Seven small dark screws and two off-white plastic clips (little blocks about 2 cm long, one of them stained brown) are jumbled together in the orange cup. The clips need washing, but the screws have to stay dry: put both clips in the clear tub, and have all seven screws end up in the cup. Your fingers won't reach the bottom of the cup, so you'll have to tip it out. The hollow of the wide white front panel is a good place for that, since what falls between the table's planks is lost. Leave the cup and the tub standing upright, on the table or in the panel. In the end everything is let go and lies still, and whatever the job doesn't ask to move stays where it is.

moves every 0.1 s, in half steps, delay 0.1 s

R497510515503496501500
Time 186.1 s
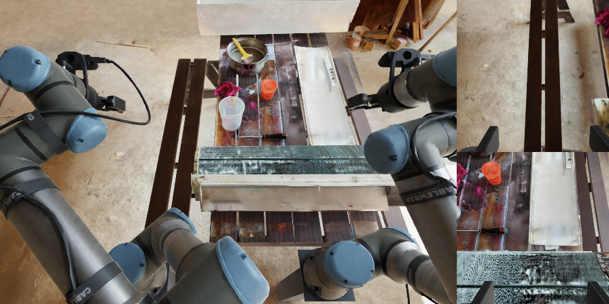C559 R599643372499588548600501501088 L417645373500588548600500500087

R492518529504490503500
R486544564510478506500
R480560587513470511500
R475578608517464511500
R473578613515462512500
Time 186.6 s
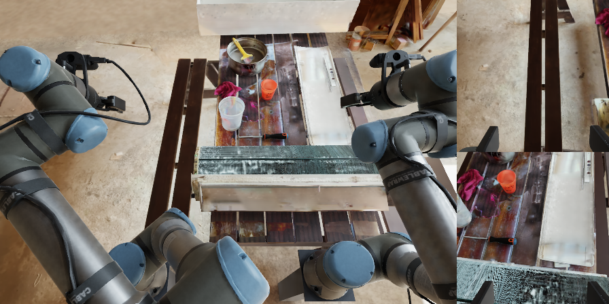C559 R595652386485583554598506518088 L417645373500588548600500500087

R471580614517462511500
R474580615518462513500
R471580614518462513500
R474580615518462513500
R471578614516462514500
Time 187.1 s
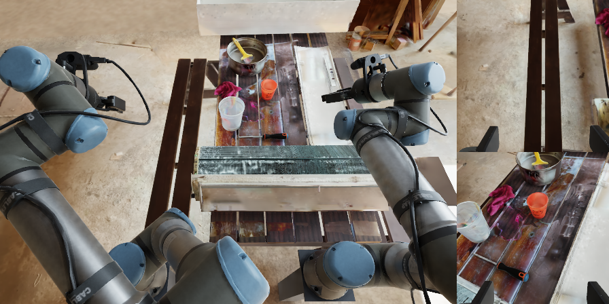C559 R589668410463573557589511545088 L417645373500588548600500500087

R474578615518462513500
R472578616517462511500
R474578615519462510500
R473576613518462513500
R473578613518460513500
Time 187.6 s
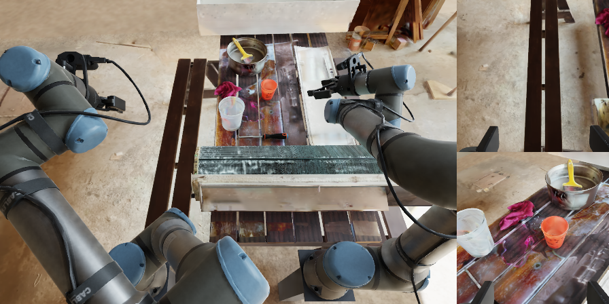C559 R583686436439561551570510571088 L417645373500588548600500500087

R473576613518462513500
R474578615518462513500
R475580612518462513500
R472580611517462511500
R465586594514468511500
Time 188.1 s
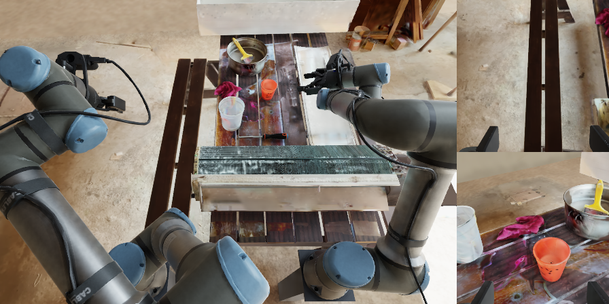C559 R576704461420547537544505590088 L417645373500588548600500500087

R459590582511476508500
R451590554507484505500
R450584539504490503500
R462562517
R472544512
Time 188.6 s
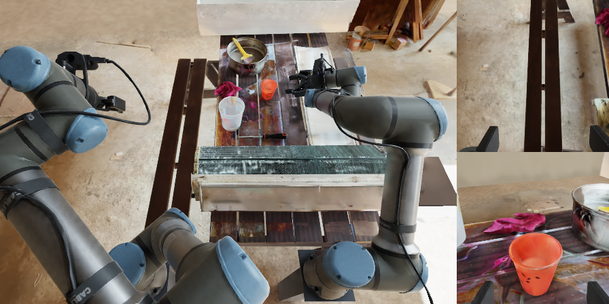C559 R566724476413541527529500596088 L417645373500588548600500500087

R487520505
R493510504
hold
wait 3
R479512502
R457522504
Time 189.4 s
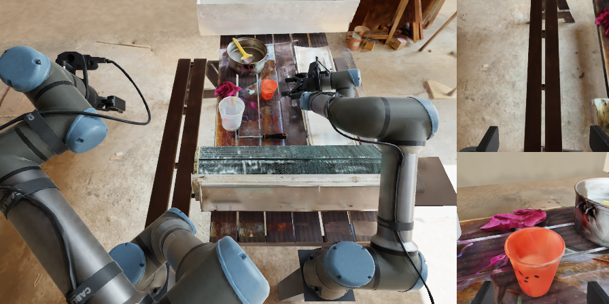C559 R564727477413541527529500596088 L417645373500588548600500500087

R434532512
R430532518
R438528519
R451522514
R471514508
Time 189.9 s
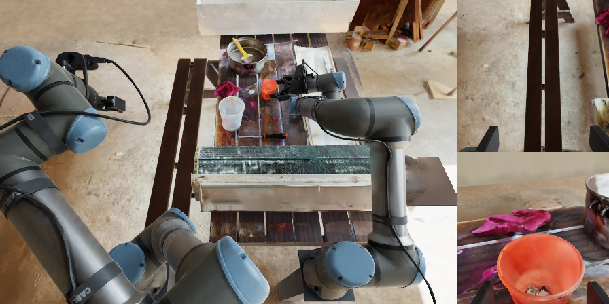C559 R551733480413541527529500596088 L417645373500588548600500500087

R480510506
R493504504500500500460
R496502502500500500460
R500500500500500500460
R500500500500500500460
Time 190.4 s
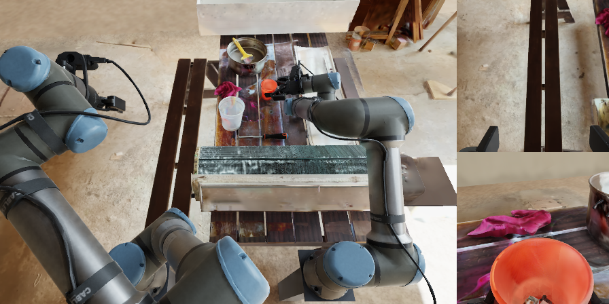C559 R548735481413541527529500596068 L417645373500588548600500500087

R500500500500500500460
R500500500500500500460
R509486500500500500460
R520472499
R555442498500500496490
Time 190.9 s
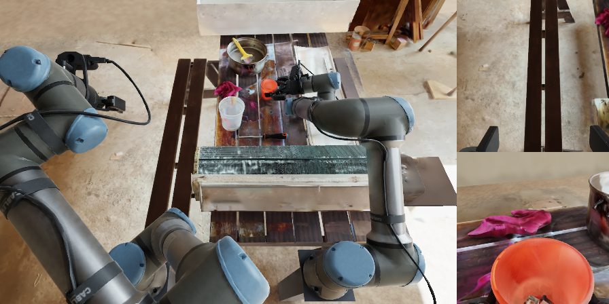C559 R548734481413541526529501596068 L417645373500588548600500500087

R583420500499498489490
R621436498494494471490
R637466499491490457490
R652490498491486448490
R650494499490486446490
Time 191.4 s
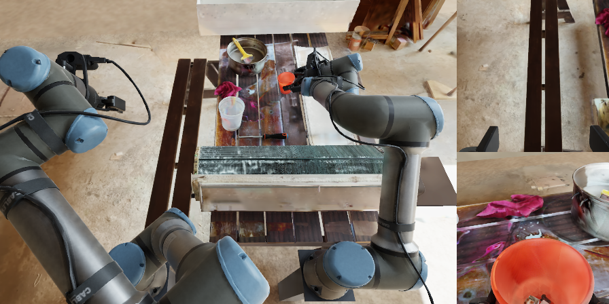C559 R571724481421558520525500597068 L417645373500588548600500500087

R652496498489486445490
R652498498489488443490
R649508497490486433490
R647522496490488424490
R631532497491488417490
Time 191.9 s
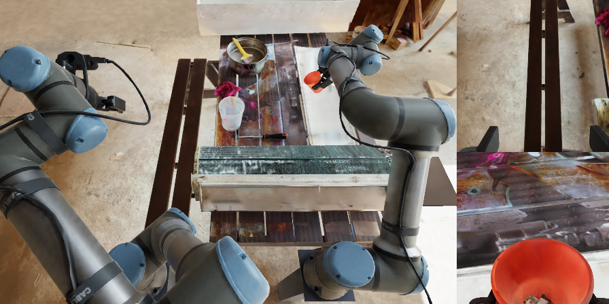C559 R605725480455589507514499599068 L417645373500588548600500500087

R616534499490490415490
R601536500491490417490
R597536500492492419490
R572528499496494439490
R548520498497496459490
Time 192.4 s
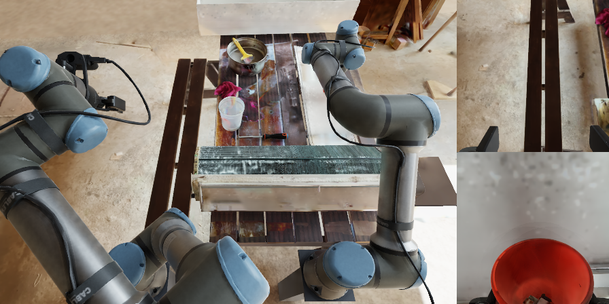C559 R630733480518598499506500600068 L417645373500588548600500500087

R520510499500498482490
R507504501499498494490
hold
hold
hold
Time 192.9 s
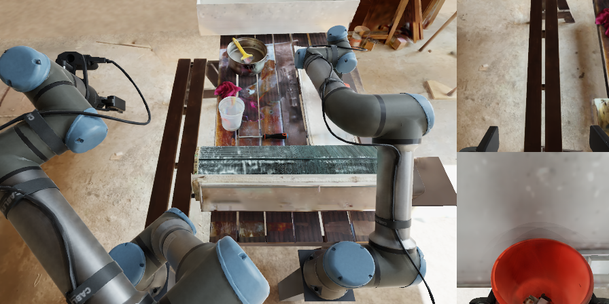C559 R634734480531595499504500600068 L417645373500588548600500500087

hold
R498498496499500489490
R497498495500500478490
R494498492499500471490
R492494493501500470490
R492492468501500479490
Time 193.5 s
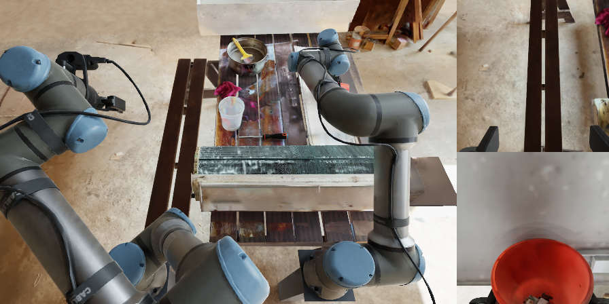C559 R634735479543590498504500600068 L417645373500588548600500500087

R492494441500500487490
R495492424499500494490
R495494424499500494490
R495494424501500493490
R494496422501500493490
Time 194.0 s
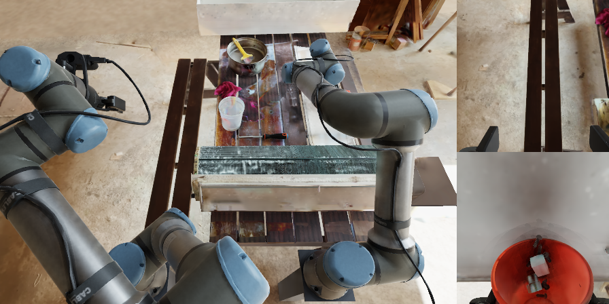C559 R633734465551586497504501600068 L417645373500588548600500500087

R495494424501500493490
R495494424501500493490
R495494424501500493490
R494496422501500493490
R495496424501500493490
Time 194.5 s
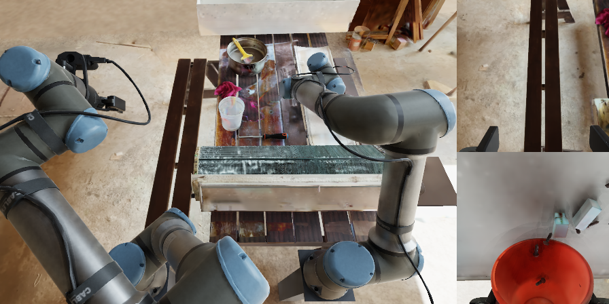C559 R632734448556583497504500600068 L417645373500588548600500500087

R495496424501500493490
R495496424501500493490
R494496422499498494490
R494494445499498485490
R492492466498500479490
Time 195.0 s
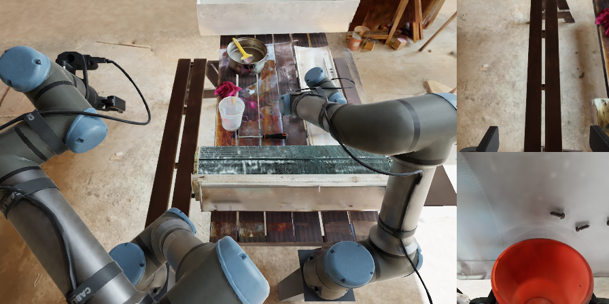C559 R631733430561579497504500600068 L417645373500588548600500500087

R491490482500500473490
R490494480498500474490
R494496488500500482490
R497498495501500493490
hold
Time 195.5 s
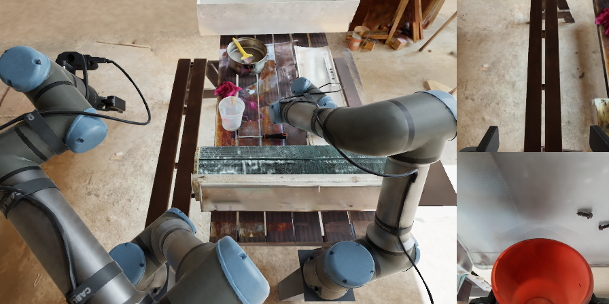C559 R629732426573568497504500600068 L417645373500588548600500500087

hold
hold
hold
R495496503499500512490
R488492506500502522490
R474482516502504548490
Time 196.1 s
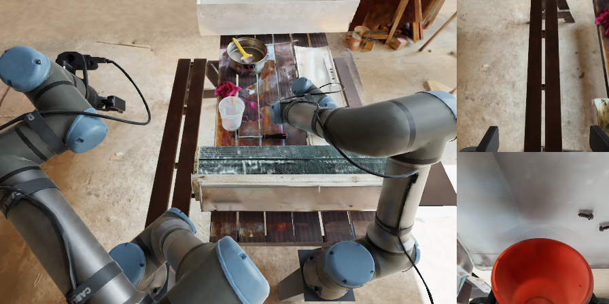C559 R628732426571571497504500600068 L417645373500588548600500500087

R463472524504504565490
R452466534508504581490
R447468536507506584490
R438474541508506586490
R433478546510506585490
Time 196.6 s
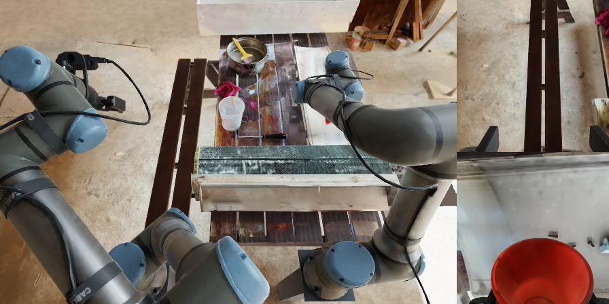C559 R619726432523597499508500600068 L417645373500588548600500500087

R421488552513506586490
R417492557513508586490
R410496560513508586490
R410498562512508584490
R410498562514508585490
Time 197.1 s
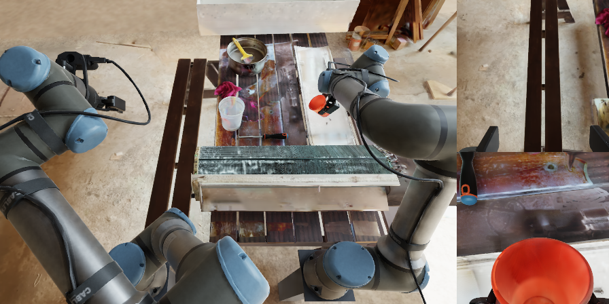C559 R600723444457590508515498599068 L417645373500588548600500500087

R411496564514508585490
R412508561513508581490
R414520560512506575490
R433546546507504548490
R452564534503502523490
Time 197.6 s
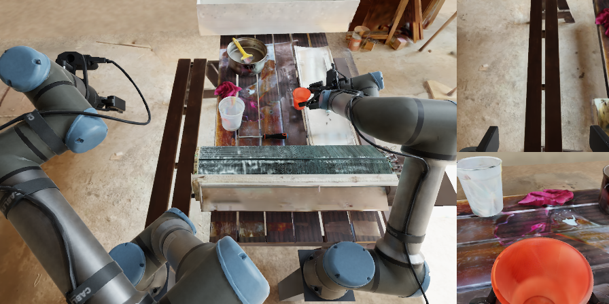C559 R580725457413546519522499598068 L417645373500588548600500500087

R473556518
R487538509
R496516502
R498512501
R498506501
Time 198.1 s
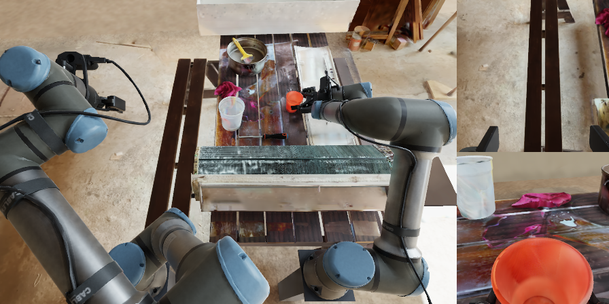C559 R575734461411541520522500598068 L417645373500588548600500500087

R498504501
hold
hold
hold
R500500500500500500520
R500500500500500500520
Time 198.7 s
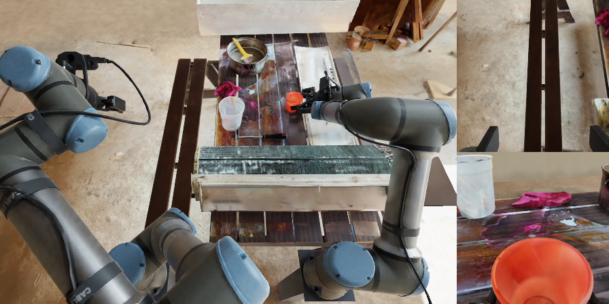C559 R575734461411541520522500598068 L417645373500588548600500500087

R504498500500500500520
R506498499500500500514
R518492495
R529486494
R554472488500500496500
